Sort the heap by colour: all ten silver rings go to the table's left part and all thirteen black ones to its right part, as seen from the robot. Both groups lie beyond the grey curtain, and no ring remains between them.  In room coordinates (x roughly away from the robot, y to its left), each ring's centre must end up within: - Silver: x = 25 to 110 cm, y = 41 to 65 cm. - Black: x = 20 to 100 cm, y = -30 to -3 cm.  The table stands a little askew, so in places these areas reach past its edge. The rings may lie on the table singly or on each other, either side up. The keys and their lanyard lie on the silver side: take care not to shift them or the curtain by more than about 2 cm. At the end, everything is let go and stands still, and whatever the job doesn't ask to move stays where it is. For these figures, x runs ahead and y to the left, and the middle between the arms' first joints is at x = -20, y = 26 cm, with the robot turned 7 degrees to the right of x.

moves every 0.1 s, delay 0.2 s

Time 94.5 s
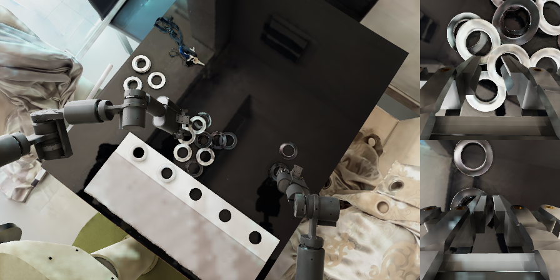C579 R574794280515593533591500458009e566717182 L484796320535594497489500401029e387730309

L500502500
hold
hold
hold
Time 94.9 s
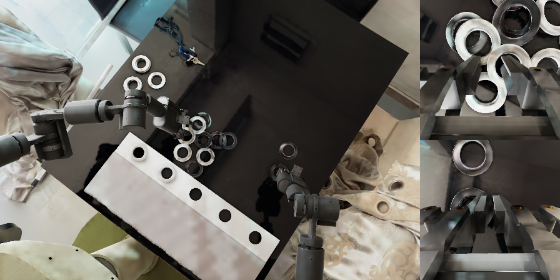C579 R574795280515593533591500458009e566717182 L484797320535594496490500401029e387730309

hold
R500501500500500500521 L500500500500500500495
R500500500500500500521 L500500500500500500495
R500500500500500500517 L500500500500500500495
R500500500500500500505 L500500500500500500495
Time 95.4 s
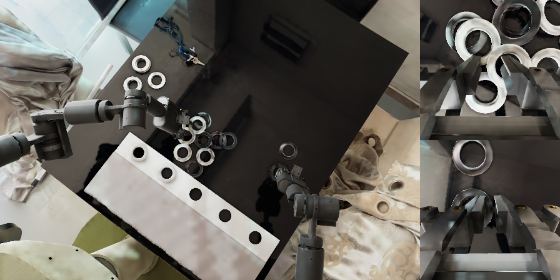C579 R574795280515593533591500458013e566717182 L484797320535594496490500401028e387730309

L500500500500500500495
L500500500500500500495
L500500500500500500495
L500500500500500500495
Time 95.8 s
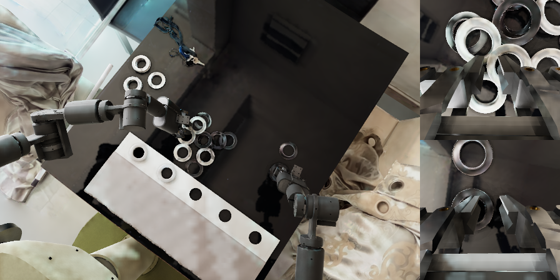C579 R574795280515593533591500458028e566717182 L484797320535594496490500401019e387730309

L500500500500500500495
L500500500500500500495
L500500500500500500495
L500500500500500500495
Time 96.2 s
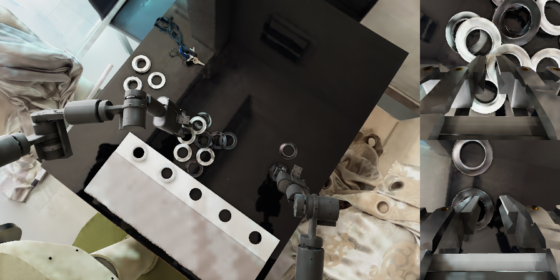C579 R574795280515593533591500458028e566717182 L484797320535594496490500401013e387730309

R500495500 L500494500500500500495
R500490500 L500488500500500500495
R500489500 L500486500500500500508
R500488500 L500486500
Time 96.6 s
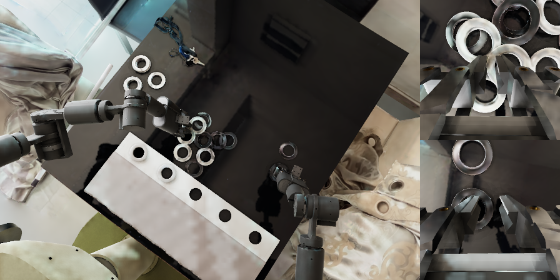C579 R574795280515593532591500458028e566717182 L484797320535594496489500401012e387730309

R500488500 L500486500
R500493500 L500491500
R500498500 L500497500
hold
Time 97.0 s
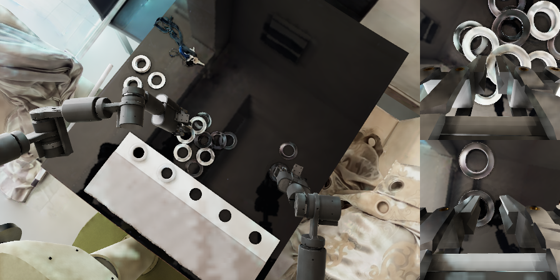C579 R573790280515593532591500459028e567715182 L484791320535594497489500401012e388727310

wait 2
L494502516500494500500e494502503
L476506557499479500500e480507509
L451508599500464499500e465511515
L429508618501457499500e455512517
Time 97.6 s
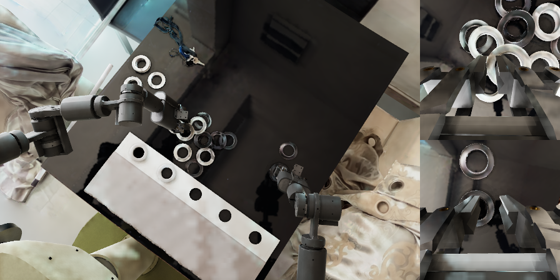C579 R573790280515593532591500459028e567715182 L484790322535594497493500400012e387727311

L424505607501461499500e459508514
L443502571501474499500e472505509
L475501528501490500500e488502503
L496500504
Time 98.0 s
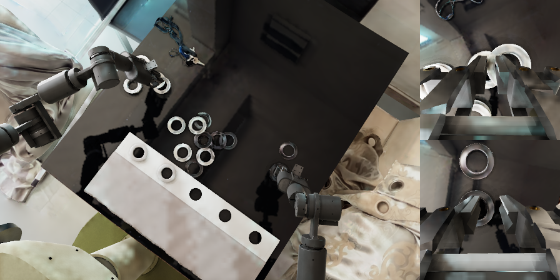C579 R573790280515593532591500459028e567715182 L454793369531593518551500414012e370731317

hold
hold
hold
L500501500
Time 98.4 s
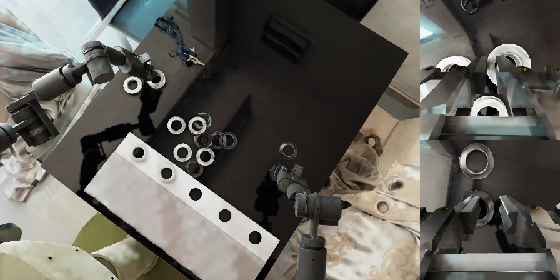C579 R573790280515593532591500459028e567715182 L450793373530593520556500417012e368732317

L500502500
L500502500
L500502500
L500503500
L500502500
L500502500
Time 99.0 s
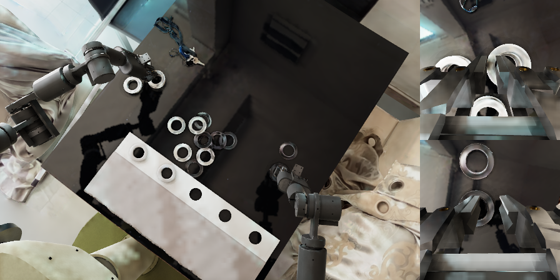C579 R573790280515593532591500459028e567715182 L450794373531593520556500417012e368732317

L500502501
L500503500
L500503500
L500503500
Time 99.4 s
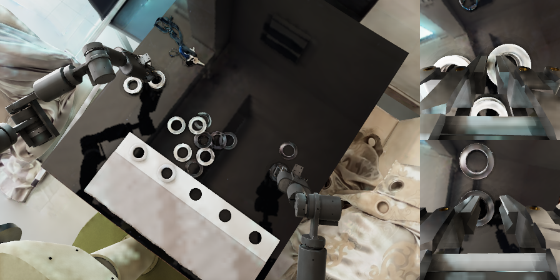C579 R573790280515593532591500459028e567715182 L450795373531593520556500417012e368732317

hold
hold
hold
hold
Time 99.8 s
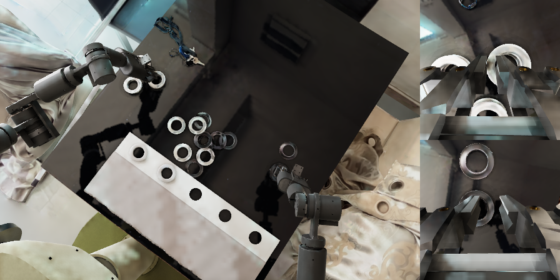C579 R573790280515593532591500459028e567715182 L450795373531593520556500417012e368733317

hold
L500500500500500500519
L500500500500500500519
L500500500500500500514
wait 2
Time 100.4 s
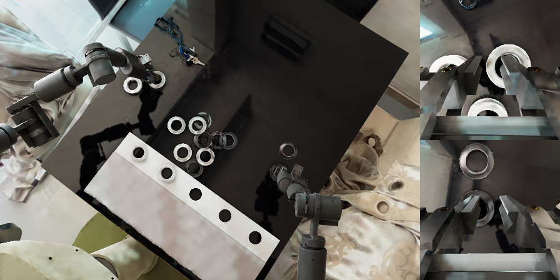C579 R573790280515593532591500459028e567715182 L450795373531593520556500417028e368733317

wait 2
L500494500
L500488500
L500486500
L500486500
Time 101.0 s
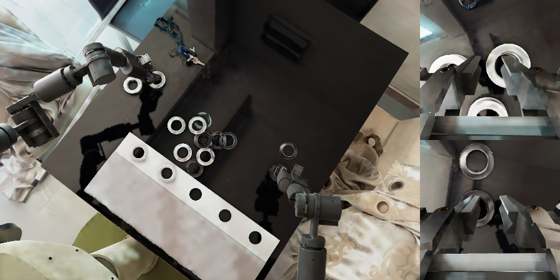C579 R573790280515593532591500459028e567715182 L450794372530593520556500417029e368732317

L500487500
L500492500
L500498500
hold
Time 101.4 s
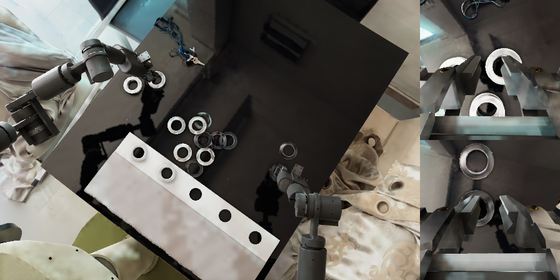C579 R573790280515593532591500459028e567715182 L451789372531593520555500417029e369730318

hold
L512503488500502500500e508501496
L542510457499507501500e528502486
L571514423498513502500e550501473
L583508405499516501500e558498464
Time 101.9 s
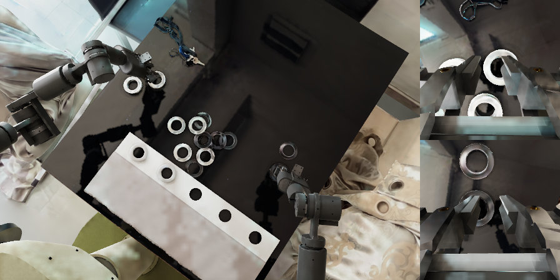C579 R573790280515593532591500459028e567715182 L455790368530593520554500416029e372730316

L574500409500515500500e551496464
L549496437501511500500e534495474
L519498475501505500500e513498489
L503500496
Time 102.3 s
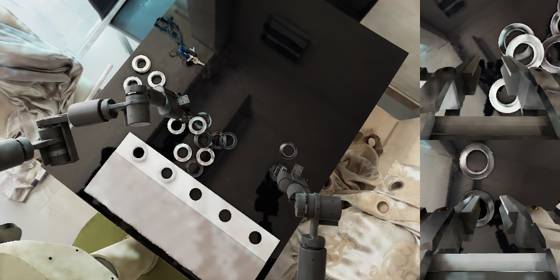C579 R573790280515593532591500459028e567715182 L486793333533594512535500406029e392730305

hold
hold
hold
L502502500
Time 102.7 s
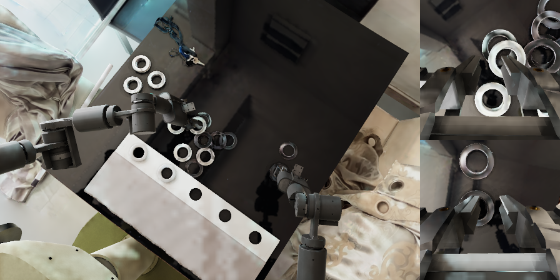C579 R573790280515593532591500459028e567715182 L489792329533594511532500405029e395729302

L503504500
L504504500
L503503500e498493508
L503503500e497492510
L502503502
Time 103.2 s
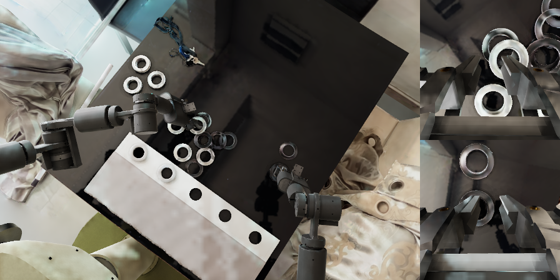C579 R573790280515593532591500459028e567715182 L489794329533594511533500406029e395729302

L502503501
L502503500
L502502500e499494506
L502501500e498494507
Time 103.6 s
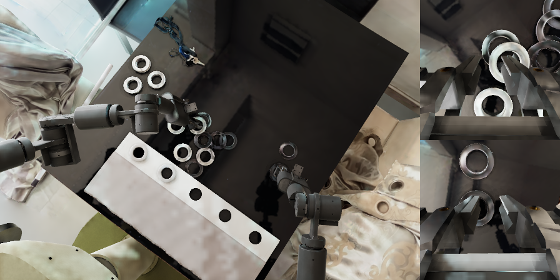C579 R573790280515593532591500459028e567715182 L490795330533594512533500406029e395727304

L501501501
L500502500
L500503499
L500503500
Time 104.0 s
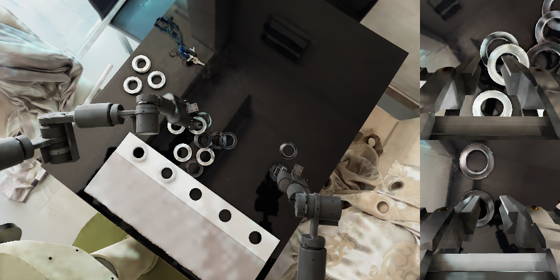C579 R573790280515593532591500459028e567715182 L491796330533594512532500405029e395725306

L500502500
L500502500
L500503500
L500503500
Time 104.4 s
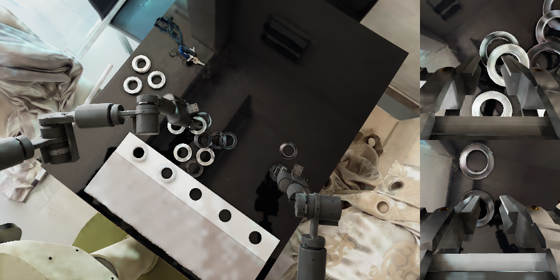C579 R573790280515593532591500459028e567715182 L491796330533594511532500405029e395725305

L500502500
L500502500
hold
hold
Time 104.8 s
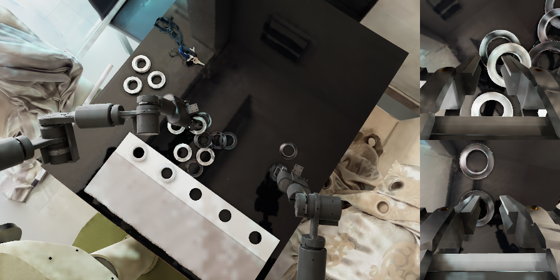C579 R573790280515593532591500459028e567715182 L491797330533594511533500405029e395726305

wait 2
L500500500500500500495
L500500500500500500495
L500500500500500500495
L500500499500500500495
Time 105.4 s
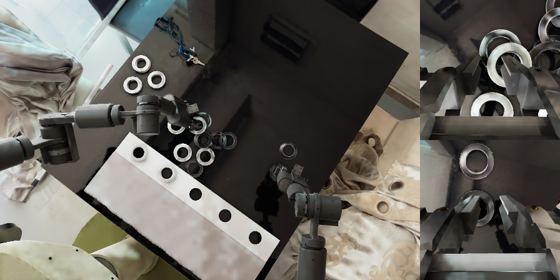C579 R573790280515593532591500459028e567715182 L491798330533594511533500405027e395726305

L500500500500500500495
L500500500500500500495
L500500500500500500495
L500500500500500500495
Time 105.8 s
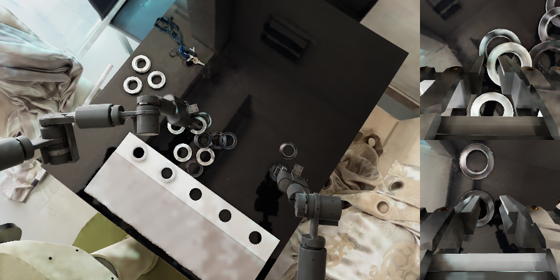C579 R573790280515593532591500459028e567715182 L491798330533594511533500405019e395726305

L500500500500500500495
L500500500500500500495
L500500500500500500495
L500500500500500500495
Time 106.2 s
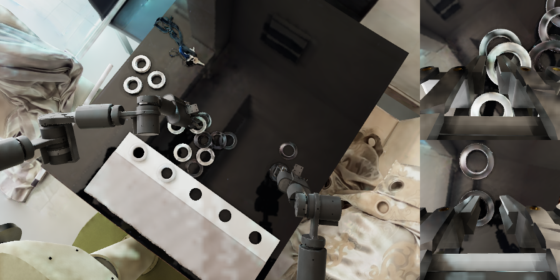C579 R573790280515593532591500459028e567715182 L491798330533594511533500405015e395726305

L500494500500500500508
L500488500
L500486500
L500486500
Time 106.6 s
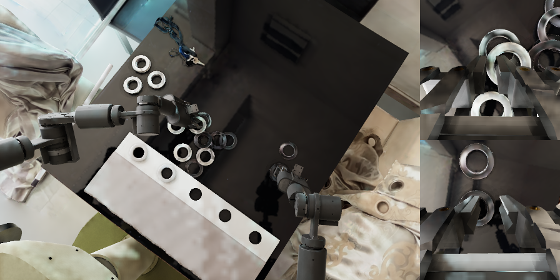C579 R573790280515593532591500459028e567715182 L491796330533594512532500405014e395726305

L500488500
L500494500
hold
hold
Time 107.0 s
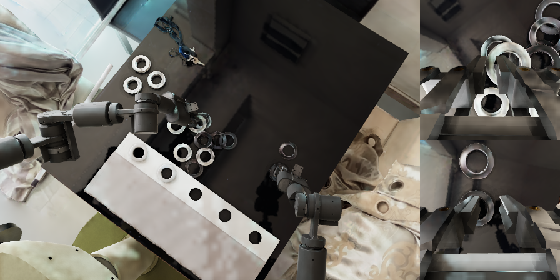C579 R573790280515593532591500459028e567715182 L491792330533594512532500405014e395724306

hold
L491501512499494500500e494504503
L466502543499481500500e480513508
L434502577499468500500e464523513
L409502592500460500500e454526513
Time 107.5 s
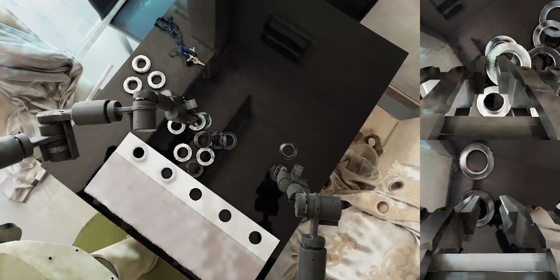C579 R573790280515593532591500459028e567715182 L488791334533594513540499408014e392725308

L405499583502461500500e456523510
L430499554502474501500e470514506
L470500522501490501500e488505502
L495500504
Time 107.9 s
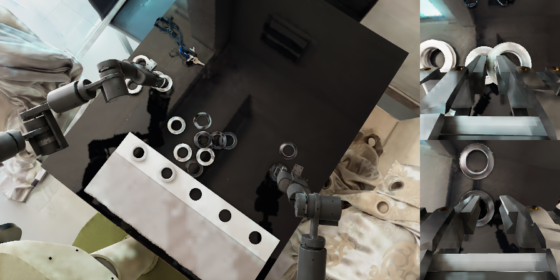C579 R573790280515593532591500459028e567715182 L453791368521594528581500441014e377734312

hold
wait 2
R494501505500498501500e497500505
R476502518500494501500e488502517
R453503534500490501500e475503531
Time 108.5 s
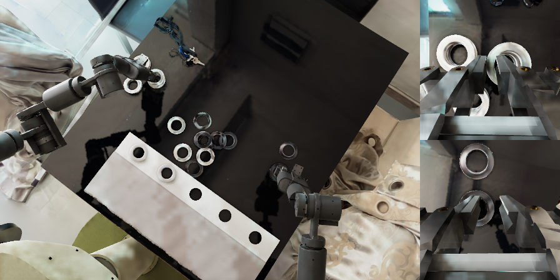C579 R573790280515594532591500459028e566715184 L448791371519593530584500445014e375735312

R429503546500486501500e463502542
R414503548500483500500e454501546
R404501545500481500500e447499544
R403500537500481500500e446496539
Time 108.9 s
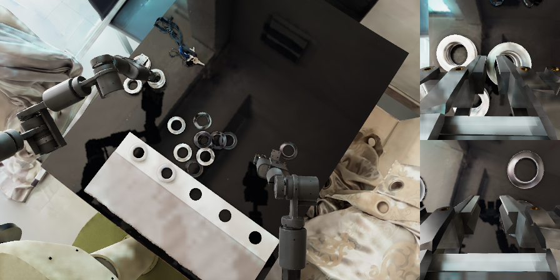C579 R551792294508594533597501475028e555716196 L448791371519593530584500445014e375735312

R411497528500483500500e449494531
R428497518500486500500e458494523
R456498509500491500500e474496513
R483499504500497500500e489498505
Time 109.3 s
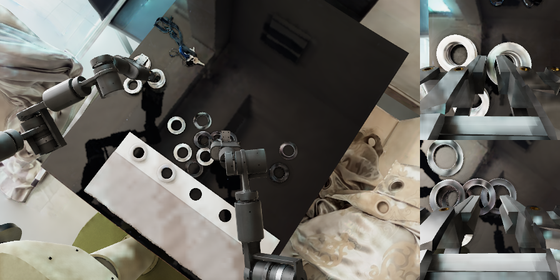C579 R513792307499594534600501501028e535715210 L448791371519593530584500445014e375735312

R497500501
hold
hold
hold
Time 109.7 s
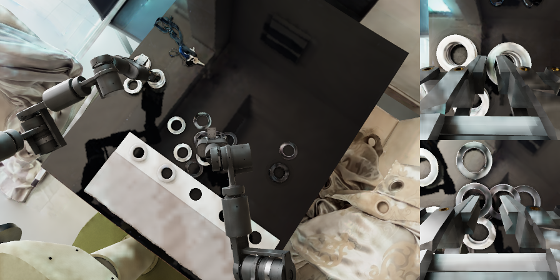C579 R505791309497594534600501506028e529714213 L448791371519593530584500445014e375735312

R500502502 L500501500
R499503504
R498504504 L500502500
R498503504 L500502500
R498503503 L500502500
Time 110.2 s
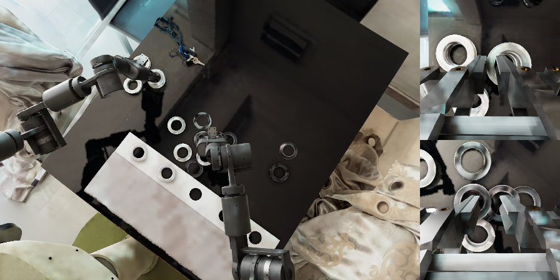C579 R505792310498594534600501505028e528713213 L448791371519593530584500445014e374735312

R498503503
R499503503 L500502500
R499502502
R499501502
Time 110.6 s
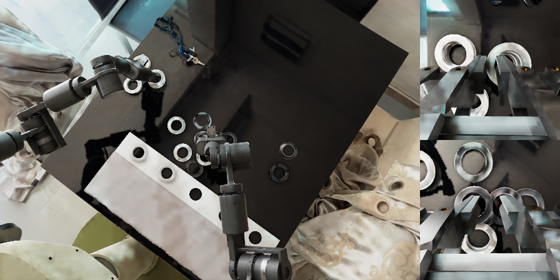C579 R505794311498594534600501505028e526713214 L448792370519593530584500445014e374735312

R499501502
R499502501 L500502500
R500502501 L500502500
R500502500 L500502500
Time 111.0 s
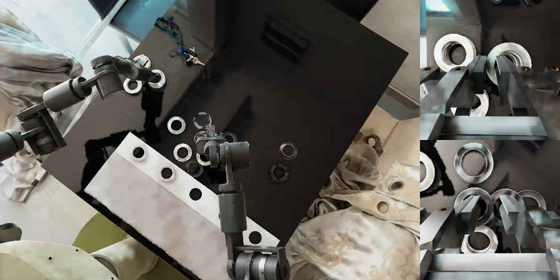C579 R504794311498594534600501505028e525713214 L448792370520593530584500445014e374735312

R500502500
R500503500 L500501500
R500503500 L500502500
R500502500
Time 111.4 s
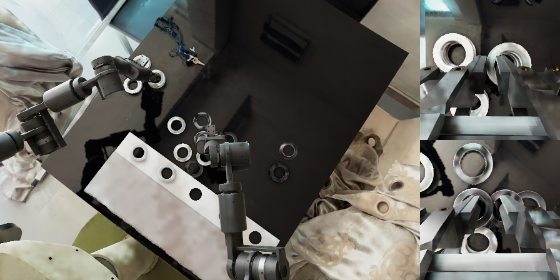C579 R505795312498594534600500505028e525713214 L448793371519593530584500445014e374735312

R500502500 L500502500
R500503500
R500502501 L500502500
hold
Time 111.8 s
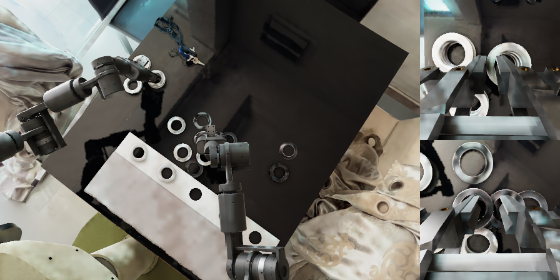C579 R505796312498594534600501505028e525713214 L448793371520593530584500445014e374736312

hold
hold
hold
R500500500500500500495 L500500500500500500517
R500501500500500500495 L500500500500500500517
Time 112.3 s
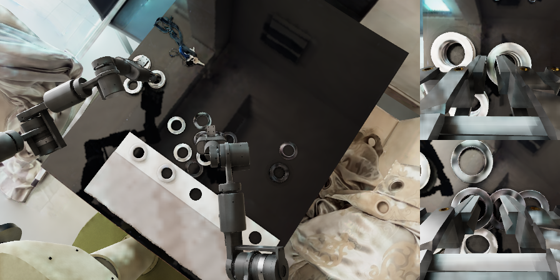C579 R505796312498594534600500505028e524713214 L448794371520593530584500445014e374736312

R500500500500500500495 L500500500500500500513
R500500500500500500495
R500500500500500500495
R499500500500500500495
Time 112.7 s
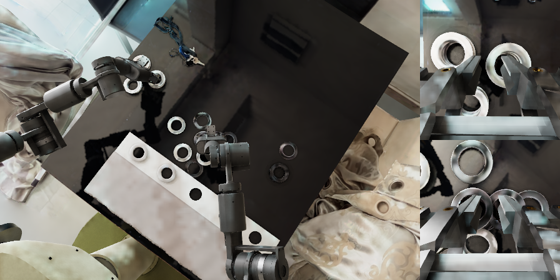C579 R505796312498594534600500505024e524713214 L448794371520593530584500445029e374736312

R500500500500500500495
R500500499500500500495
R500500500500500500495
R500500500500500500495
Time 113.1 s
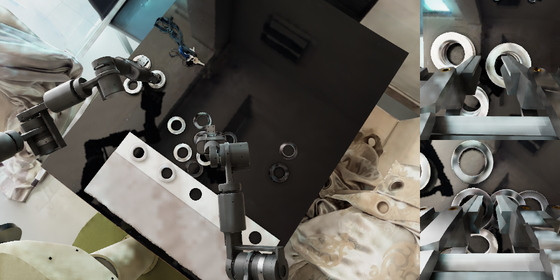C579 R504796312498594534600500506018e524713214 L448794371520593530584500445029e374736312

R500500500500500500495
R500500500500500500495
R500500500500500500495
R500500500500500500495
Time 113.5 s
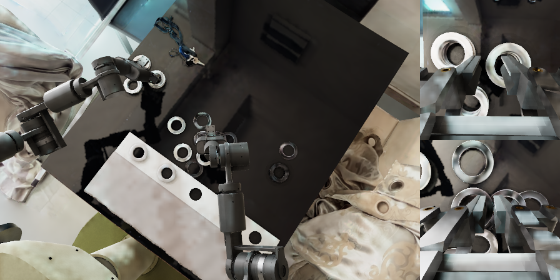C579 R504796312498594534600500506011e524713214 L448794371520593530584500445029e374736312

R500496500500500500495 L500494500
R500492500500500500508 L500488500
R500490500 L500486500
R500490500 L500486500
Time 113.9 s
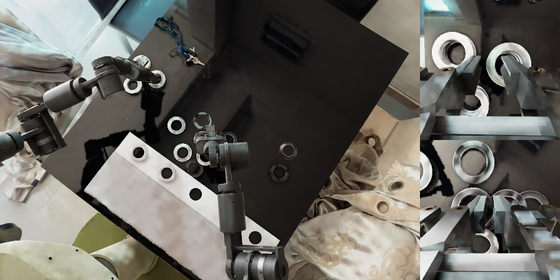C579 R504796312498594534600500506010e524713214 L448793371519593530584500445029e374735312

R500489500 L500486500
R500493500 L500490500
R500497500 L500496500
hold
